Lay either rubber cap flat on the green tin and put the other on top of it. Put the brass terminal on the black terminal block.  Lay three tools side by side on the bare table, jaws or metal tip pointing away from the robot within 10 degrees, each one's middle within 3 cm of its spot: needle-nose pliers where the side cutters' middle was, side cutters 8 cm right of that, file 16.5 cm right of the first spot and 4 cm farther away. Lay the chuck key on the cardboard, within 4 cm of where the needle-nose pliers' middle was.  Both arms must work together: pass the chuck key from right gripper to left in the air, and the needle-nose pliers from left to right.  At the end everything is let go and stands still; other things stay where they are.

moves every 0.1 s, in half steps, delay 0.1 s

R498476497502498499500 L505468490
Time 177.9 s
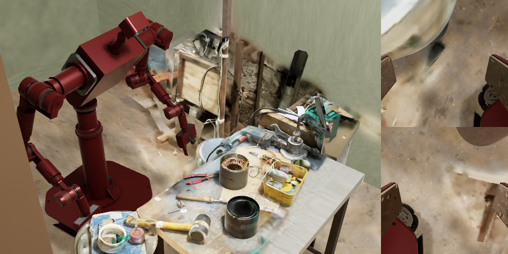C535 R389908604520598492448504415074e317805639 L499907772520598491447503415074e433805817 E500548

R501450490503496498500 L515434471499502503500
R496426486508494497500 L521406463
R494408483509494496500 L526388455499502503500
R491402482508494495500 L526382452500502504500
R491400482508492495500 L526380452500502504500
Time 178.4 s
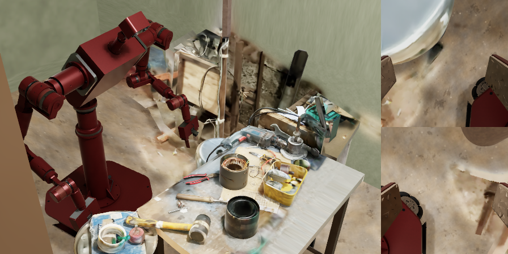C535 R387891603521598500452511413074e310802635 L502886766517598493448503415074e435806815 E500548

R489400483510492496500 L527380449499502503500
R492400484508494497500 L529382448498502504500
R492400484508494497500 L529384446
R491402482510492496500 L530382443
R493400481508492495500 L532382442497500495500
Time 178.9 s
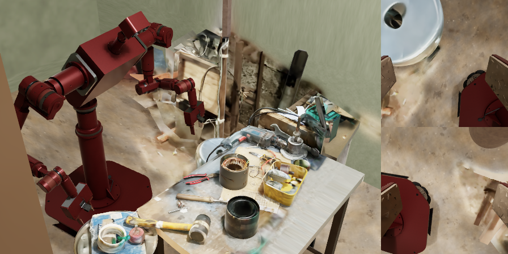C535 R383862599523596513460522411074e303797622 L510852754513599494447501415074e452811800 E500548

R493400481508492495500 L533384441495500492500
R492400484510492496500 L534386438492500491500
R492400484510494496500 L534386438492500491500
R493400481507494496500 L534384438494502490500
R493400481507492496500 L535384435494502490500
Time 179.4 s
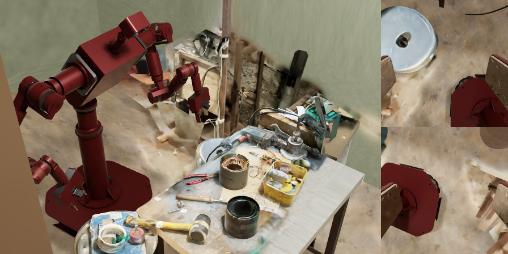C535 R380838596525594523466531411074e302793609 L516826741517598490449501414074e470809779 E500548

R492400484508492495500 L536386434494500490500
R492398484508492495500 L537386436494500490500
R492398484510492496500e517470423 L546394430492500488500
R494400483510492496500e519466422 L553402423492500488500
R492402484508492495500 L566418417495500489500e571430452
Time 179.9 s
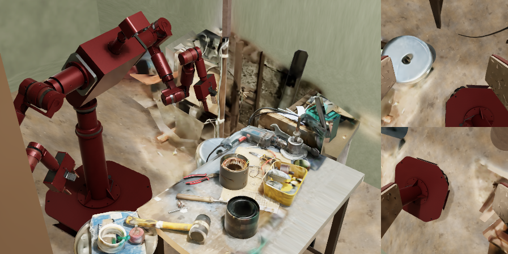C535 R377812593525591534474540412074e306787591 L526799725525596486450501413074e490795755 E500548

R492402484507494496500 L575432414494500487500e570434472
R494418487505494497500 L570452427495502489500
R497436488504494495500 L560468438496500493500
R500466493e493472478 L532482465
R503490498e488484493 L510490489e516490506
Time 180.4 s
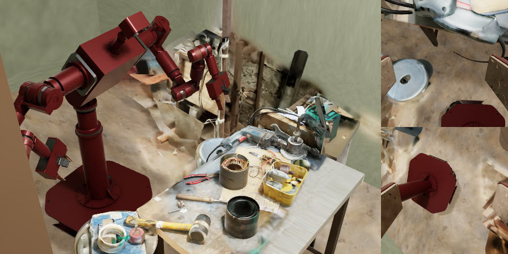C535 R375791590525588541480546414074e310779576 L542787706532593483451500413074e502783747 E500548

L503494498e511496510
L503494498
L501494497
L501494497
hold
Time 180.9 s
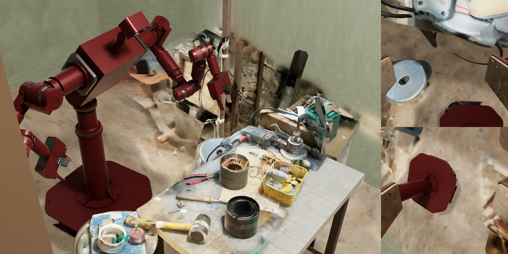C535 R375791590525587541480547414074e308777575 L543786706531593482451499413074e503782747 E500548

hold
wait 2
R500498496500502500500e496494498
R496496486498508504500e485482495
R492490472494516506500e474462488
R491484456491520508500e464442485
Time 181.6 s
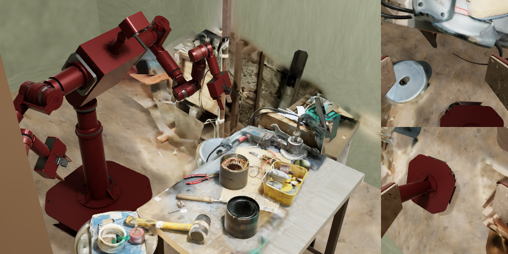C535 R374790588526588539476545414074e306773574 L543786706532593482451500413074e503781747 E500548

R489478443487524513500e458422479
R490470433483528514500e458402475
R496462424480530513500e460386475
R508456419477528512500e474370471
R522448419473524510500e492358469
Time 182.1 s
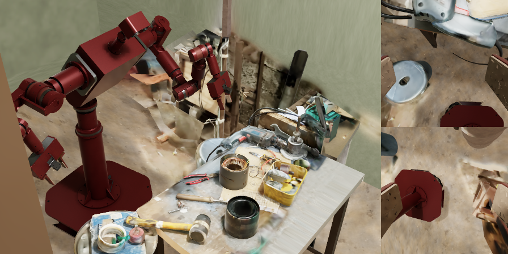C535 R373782571524595519451529418074e298749568 L543786706532593482451500413074e503781747 E500548

R540442422470520509500e514350467
R563442431471516507500e541348464
R589446445472508504500e567352464
R613450461473500503500e594360466
R634466487478494500500e620376468
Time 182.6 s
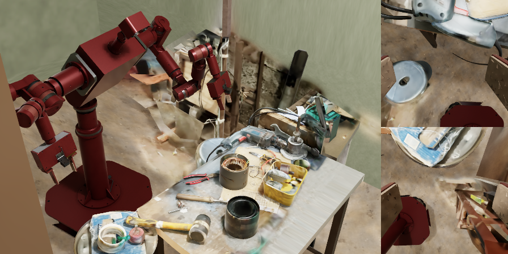C535 R390767553520597490437505422074e307712560 L543786705532593482451500413074e503781747 E500548

R651484517483488496500e636398474
R658502546490482495500e649420480
R659520574494478494500e657442489
R653534597501476494500e657464496
R638544615508476495500e651484502
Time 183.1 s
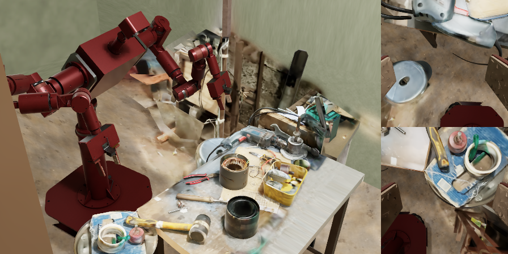C535 R430766563527595483448499415074e343689555 L543786705532593482451500413074e503781747 E500548

R618550628511478495500e640500510
R598550630513480494500e623512514
R576546622514482496500e603518517
R554538606513486499500e582518516
R535528580511490498500e558516513
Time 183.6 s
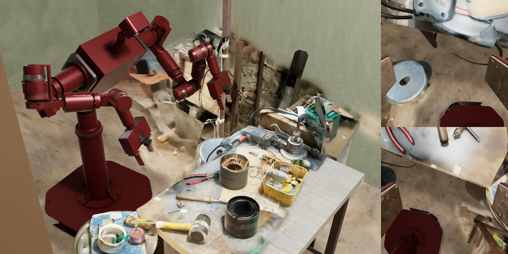C535 R458778595533594499464511407074e375690558 L543786706532593482451500413074e503781747 E500548

R517516546506494498500e531510508
R506506517e512504504
hold
hold
hold
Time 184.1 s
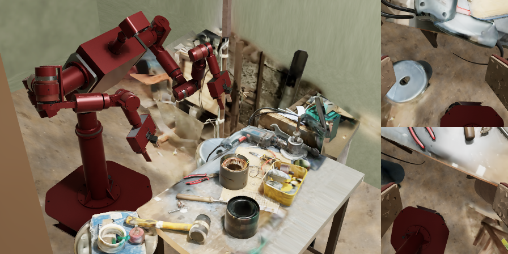C535 R462781603534594504468515406074e383692559 L543786706532593482451500413074e504781747 E500548

hold
B505501499
B510502497
B514503496
B517504495
B518504494
B518505494
B518505493
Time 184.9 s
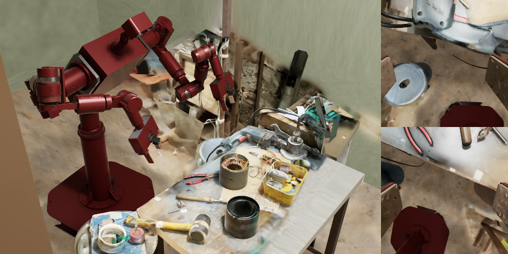C535 R465781600534594503467515407074e385692557 L547786702532593482450500413074e508781744 E500548

B518505493
B519504494
B519504494
B519504494
B518505493
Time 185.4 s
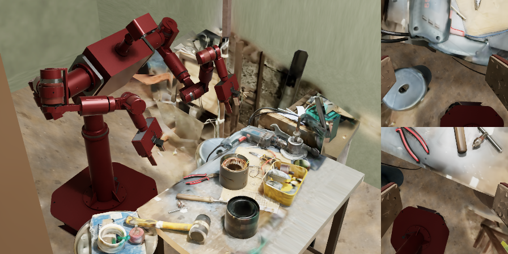C535 R469781597534594503466515407074e388692555 L552786697531593481449500414074e514781740 E500548

B518505493
B518505494
B518504494
B518504494
B518504494
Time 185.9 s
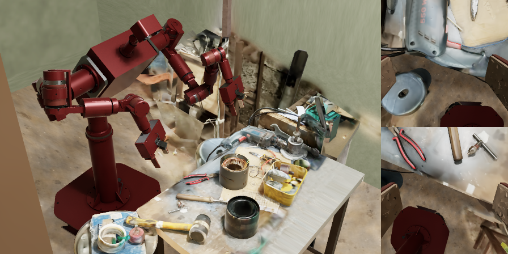C535 R472781593534594502465515408074e391692552 L557786693531593481448500415074e519781735 E500548

B518505493
B519505493
B519505493
B519505493
B518505494
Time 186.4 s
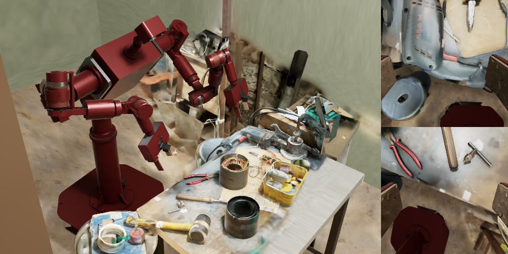C535 R475781589534594502463515408074e394692550 L562786687531593480447500415074e525781731 E500548

B518505494
B518504494
B518504494
B518504493
B518505493
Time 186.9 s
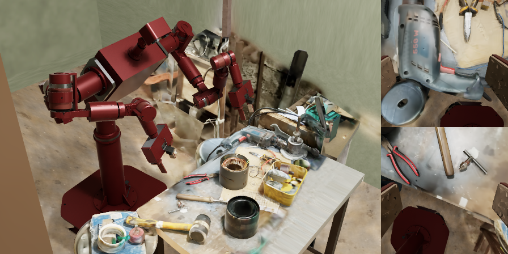C535 R479781585534594501462515409074e397692547 L567786682530593480445500416074e530781726 E500548

B518505493
B518505494
B518505494
B519504494
B519504494
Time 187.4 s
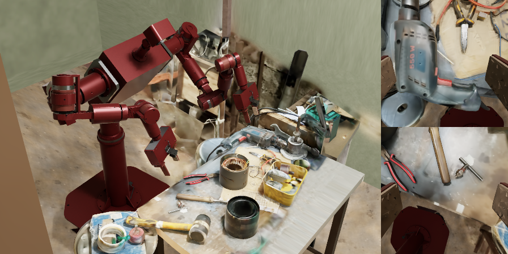C535 R482781581534594501460515409074e399692544 L572786677530593479444500417074e536781721 E500548

B519504494
B518505493
B518505493
B518505493
B518505493
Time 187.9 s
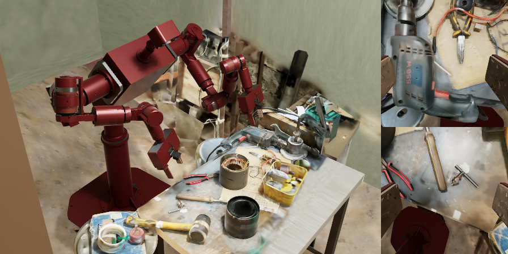C535 R485781577534594500459515410074e402692541 L576786671530593479443500418074e541781716 E500548

B518504494
B518504494
B518504494
B518505494
B518505493
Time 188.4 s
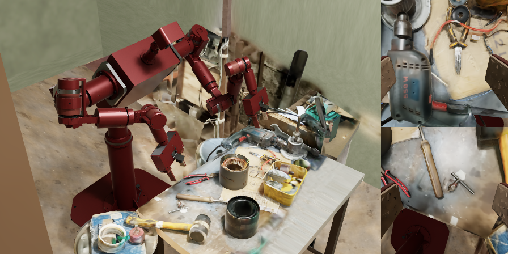C535 R489781573534594500458515411074e405692538 L581786666529593478442500419074e547781711 E500548

B518505493
B518505494
B518505494
B519505494
B519505493
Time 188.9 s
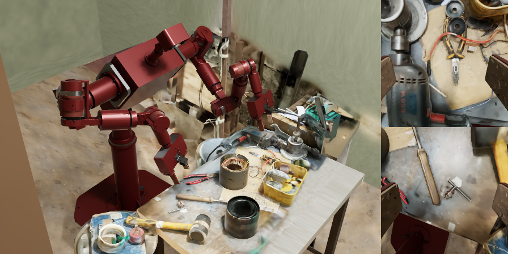C535 R492781569534594499456515411074e408692536 L586786661529593478440500420074e552781706 E500548

B519504493
B518504493
B518504494
B518505494
B518505494
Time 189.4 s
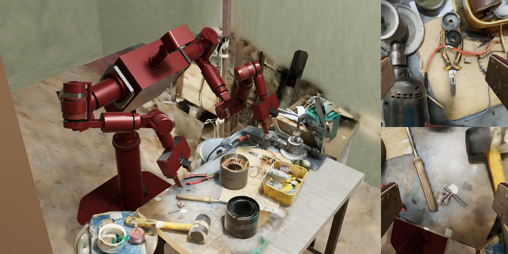C535 R495781565534594499455515412074e410692533 L590786655529593478439500421074e557781701 E500548

B518505493
B518505493
B513503495
B508503497
hold
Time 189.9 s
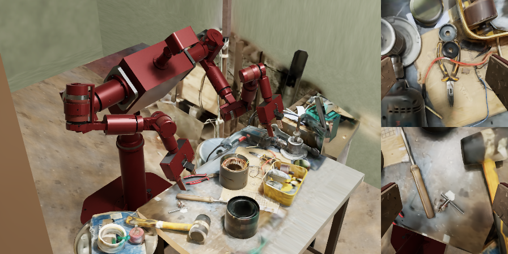C535 R498781561534594498454515413074e413692530 L594786649528593477438500421074e562781697 E500548

hold
hold
hold
R507512526499490501483 L491512502500500500462
R514526552496480501484 L483524508500500500462
R521538578494468500495 L472540511501500501486
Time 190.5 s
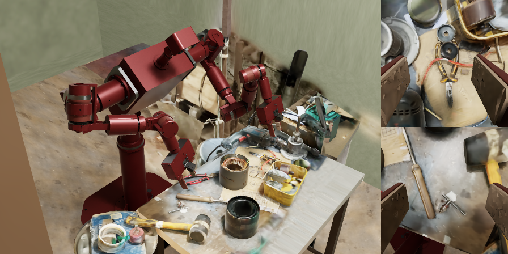C535 R499782564534594499457514411061e416692531 L594787649528593477437500422045e562783697 E500548

R523546595493462498500 L467548514e488536535
R526550600492460500500 L461556516501498501500e488538543
R527550602492460500500 L461560519504498502500
R526550603492460500500 L461556519
R524550602492460500500 L464552517501498501500
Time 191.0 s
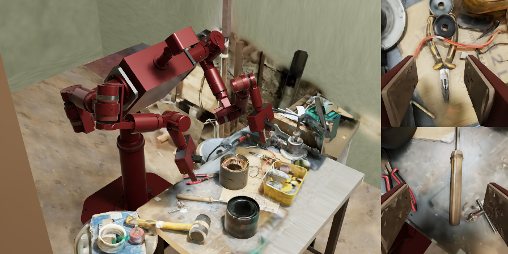C535 R506795588534594504490508401058e436697538 L584800652528594479438500421037e556792705 E500548

R526550600492460500500 L470544514
R526550603492460500500 L477534510e496518531
R521540586494468500500 L488518505e510504520
R516532569496474501500 L498506504
R508518536497486500500
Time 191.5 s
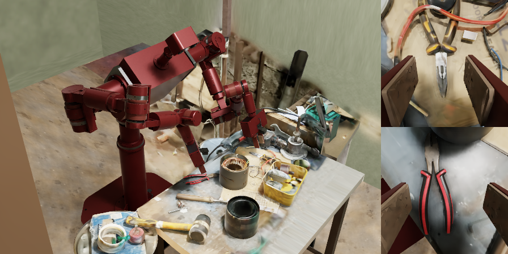C535 R512806613533594509524501403058e455704551 L579808655528594479440500420037e553798712 E500548

R501506510
hold
hold
hold
R504526504 L497524500501500501500
R508550506 L494548500
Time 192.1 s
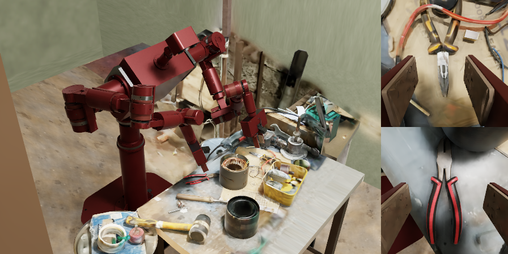C535 R514809616533594510528500404058e459707554 L579809656528594479439500420037e553798713 E500548

R509556508 L496554501501498504500
R508554506499502501500 L499548501
R505540506 L501536499
R505526506e504542496 L504526499
R507522505e500544492 L506522497
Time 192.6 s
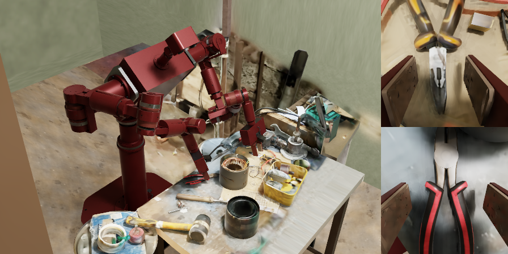C535 R516821618533594509527499404058e463716557 L578821655526594480440499420037e550802720 E500548

R507524502 L506522497
R504514502500500500460 L503514497500500500464e509500510
R501504501500500500460 L500504500500500500464e511498506
R500500500500500500466 L500500500501502499485
R500500500500500500471 L500500500501500499485
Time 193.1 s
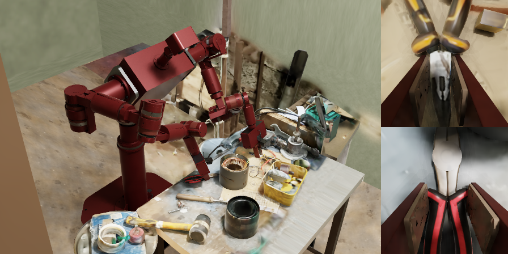C535 R517824618533594509527500404029e463722556 L579824655526594480440499420016e551802722 E500548

R500500500500500500471 L500500500500500500485
R500500500500500500471
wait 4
R499484499 L501486501514500509490
R497468497 L501470501529500517490
R495468488500510500490 L498470507523502514490
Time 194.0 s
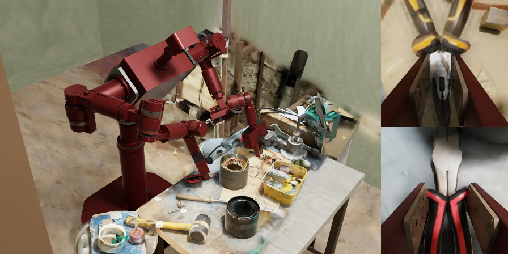C535 R517822618533594508527499404029e463720556 L580822656522597488440504420016e553800718 E500548

R491474481500520500490e488488487 L496478520515502511490
R490482474500528500490e491496487 L487484528511500512490
R489490470500536500490 L476484527508500512490e513492496
R486494467500538500490 L468482524511500515490e513488491
R485496468500538500490 L468480521513500518490
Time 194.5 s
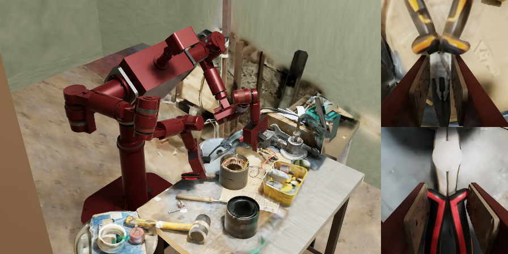C535 R514817612533594500501500400029e460717554 L575817661510600501438507422016e556795709 E500548

R485496465500538500490 L466480519512500519490
R485496465499538499490 L464480519510502518490
R484498464499538499490 L465488512504496510490e504496499
R483498467500538500490e495510491 L468494507497490503490e505504512
R485498468500538500490e495514491 L477502502492484494490
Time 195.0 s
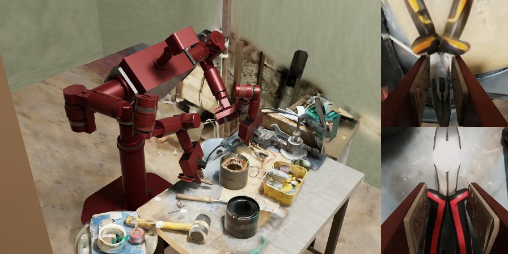C535 R510816602532594488465500406029e459716553 L566813665496600508440504420016e556793706 E500548

R486500472500534500490 L479508492486478488490
R490512480499522501490 L480524481480470475490
R495522488500512500490 L482538474478466463490e478530547
R499514496 L484538477482470465490e485524543
L488534481486474470490
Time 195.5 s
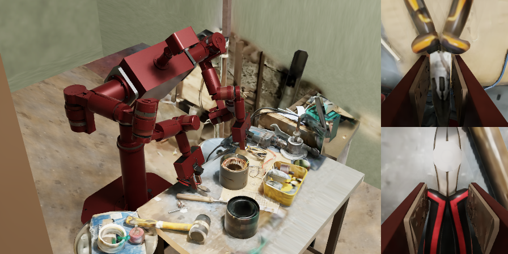C535 R507818597528594481445500416029e459719552 L561818661518598494463501407016e551799712 E500548

L491518490492486483490
L497506500
hold
hold
hold
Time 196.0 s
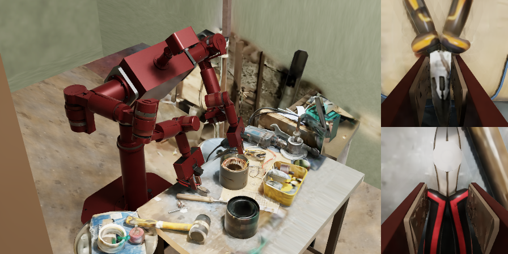C535 R506819596528594481445499416029e459720552 L559821659529595492471500404016e548801716 E500548

hold
R499516499499498501490 L500506500
R499530499 L500510500
R499528501 L500510500
R500518500 L500508500
R500510500501500501521 L500504500500500500519
R500504500500500500521 L500502500500500500519
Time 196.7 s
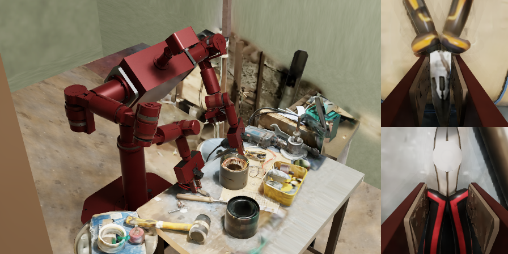C535 R507824596528594481446499416034e460722552 L560823659529595491471500404021e548802717 E500548

R500500500500500500512 L500500500500500500508
hold
hold
hold
R497470505 L501474501
R495442507 L504448502500504500500
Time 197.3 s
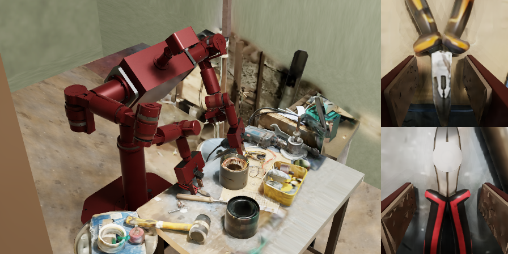C535 R507823597528594481445499416050e459722552 L560822660529595492472500404035e548801717 E500548

R505436509499474499500e481464482 L511456498500528500500
R514442509500450497500e466464468 L516474497501552501500
R519442510502442496523 L526482499501558501500
R522440510502440496523 L533484497501560501500
R525440510503442495506 L536484498501560501514
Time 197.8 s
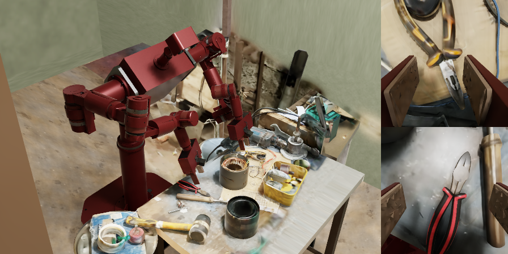C535 R509808599534594493480499402070e453713547 L564814659523596483437501422035e558797718 E500548

R525440510503442495500 L536484498501560501514
R523440511502440496500 L534486499503560500500
R523440511502442496500 L534486499503558500500
R523442511504442496500 L536486498503558503500e539476519
R523442511503440497500 L536486498503560503500e536476513
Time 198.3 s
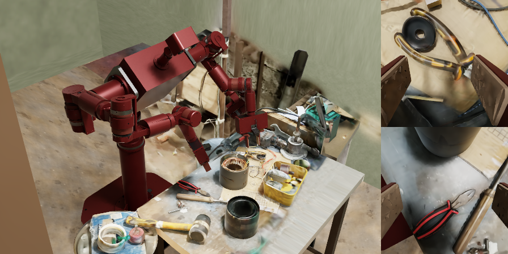C535 R515792603535592515539500408073e445709540 L573811658509597475404501470049e573791725 E500548

R522442513503442497500 L533486497501560501500
R521442514503442497500 L534486499501558501500
R518452511503452497500 L528486499501548501500
R514460509503462497500 L524488497503538500500
R505478506501480499500 L513494499501520501500
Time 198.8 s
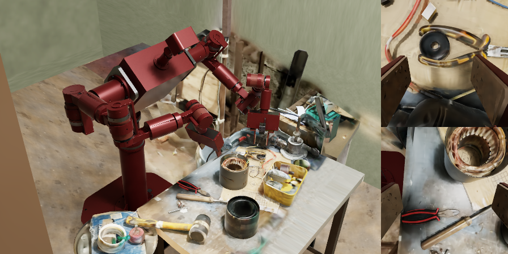C535 R521777606524591534582499443073e445712539 L581807658494597477403500526049e582784728 E500548

R503494503 L503496500
hold
hold
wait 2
L500526492499498499500
L501552486
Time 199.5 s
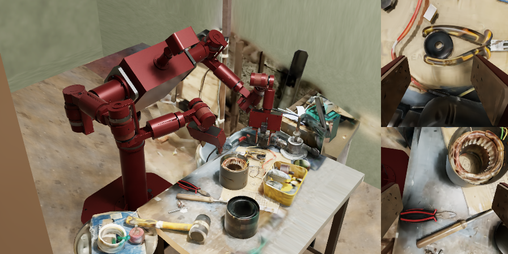C535 R522776606524591535583499445073e446713540 L582808657493597477404499528049e583782728 E500548

L498560486501496499500
L498556486
L499540490
L499528496
L497524494
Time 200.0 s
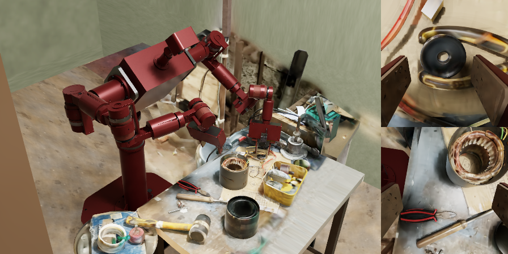C535 R522776606524591535583499445073e446713540 L582820654494597477403500525049e579787731 E500548

L497524494
L500500500 B500500500
L500500500
L502506493
L499508499
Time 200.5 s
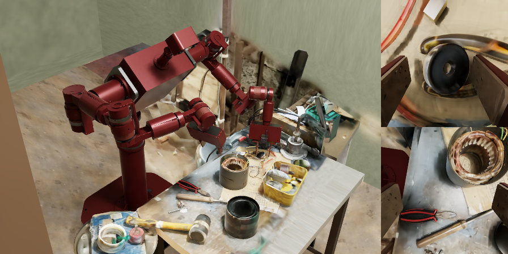C535 R522776606524591535583499445073e446713540 L583822654494597477403500525049e579787731 E500548

hold
hold
L497498500504494486500
L496496501508490474500
L494496503510490469500
L494494503510490469500
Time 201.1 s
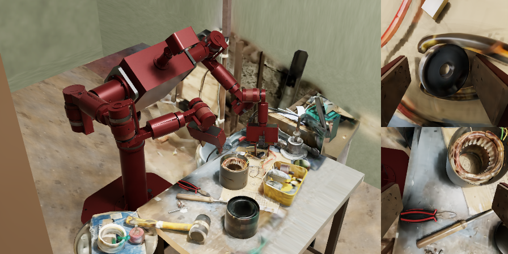C535 R522776606524591535583499445073e446713540 L582822654508598481403511520049e578788729 E500548

L496496501507494483500
hold
hold
hold
L501504499
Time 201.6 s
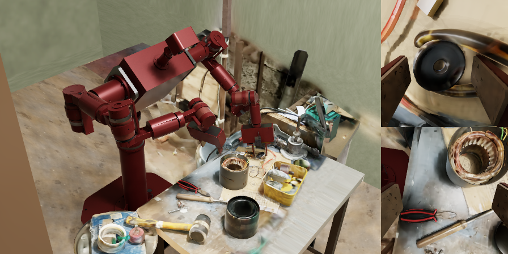C535 R522776606524591535583499445073e446713540 L581821654518597485404521518049e576788725 E500548

L501508499
L501510499
L503510500
L501506501501500499495
L500502500501500499495
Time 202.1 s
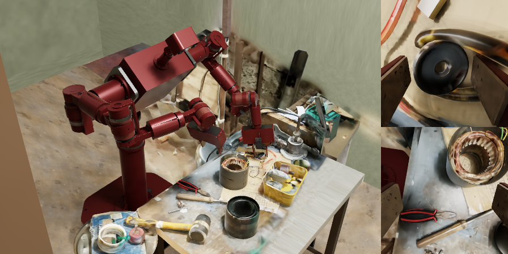C535 R522776606524591535583499445073e446713540 L582823654518597485404521517047e576788725 E500548

L500500500500500500491
L500500500500500500491
L500500500500500500491
L500500500500500500491
L500500500500500500491
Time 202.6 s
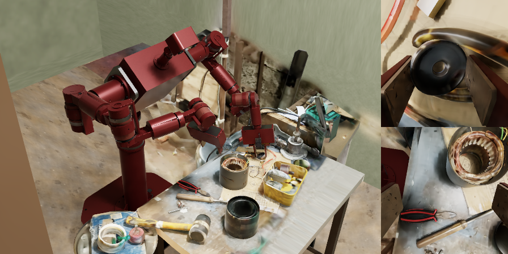C535 R522776606524591535583499445073e446713540 L582823654519597485404521517038e576788725 E500548

L500500500500500500495
L500500500500500500495
L500500500500500500495
L500500500500500500506
hold
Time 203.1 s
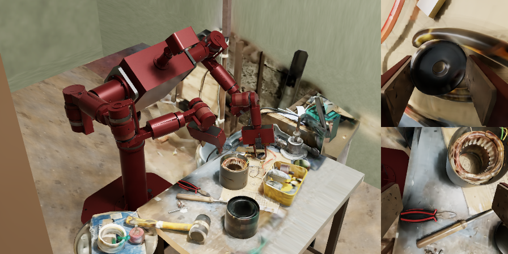C535 R522776606524591535583499445073e446713540 L582823654519597485404521517038e576788725 E500548

hold
L510474496503502506500
L522446491505502512500
L562454474506500516500
L596474460508502517500
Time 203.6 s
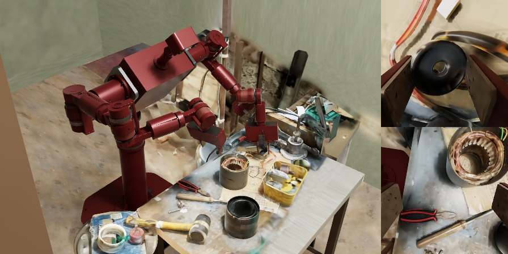C535 R522776607524591535583499445073e446713540 L586817653513599489403515519038e579782721 E500548

L609480456508502517500
L611482456509500519500
L612482454509500519500
L606482453508500517500
L562484471502498509500
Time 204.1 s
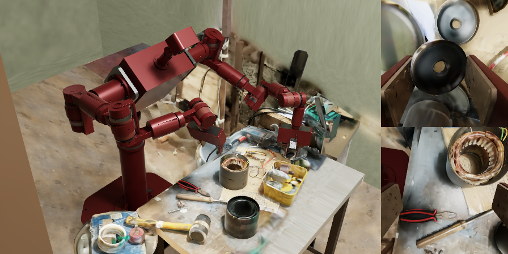C535 R522776607524591535583499445073e446713540 L615814642495600498402495522038e586760705 E500548

L541498480500498506500
L545516481
L528506483503500506500e445410409
L505496490e471452456
L500498494
